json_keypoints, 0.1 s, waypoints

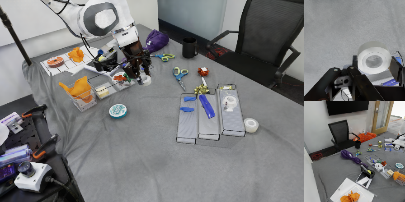R 590 -165 166, 15 -26 -95, 93 37 4, 53. Camera 265 -723 632, 39 62 -68, 81 -58 -6
{"arm": {"points": [572.4, -133.8, 280.9, 556.0, -178.4, 164.9, 623.9, -151.6, 167.9]}}

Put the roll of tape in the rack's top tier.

{"arm": {"points": [612.8, -218.4, 279.5, 622.4, -257.3, 165.2, 651.6, -240.7, 166.9]}}
